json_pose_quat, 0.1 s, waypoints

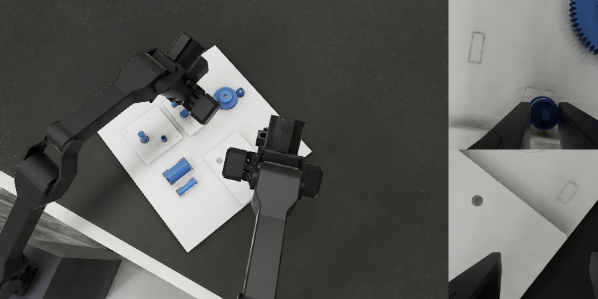R 399 -201 119, 34 4 -94, 13 -99 0, 39. L 530 32 57, 34 -15 -93, -38 -92 0, 10. Camera 185 -180 897, 27 11 -96, 34 -94 -1
{"right": {"position": [0.399, -0.201, 0.119], "rotation": [0.010, -0.983, -0.062, -0.171], "gripper": 0.039}, "left": {"position": [0.530, 0.032, 0.057], "rotation": [0.039, 0.963, -0.191, 0.186], "gripper": 0.010}}

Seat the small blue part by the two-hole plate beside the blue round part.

{"right": {"position": [0.400, -0.201, 0.118], "rotation": [0.011, -0.983, -0.063, -0.170], "gripper": 0.040}, "left": {"position": [0.530, 0.032, 0.048], "rotation": [0.039, 0.963, -0.193, 0.185], "gripper": 0.003}}
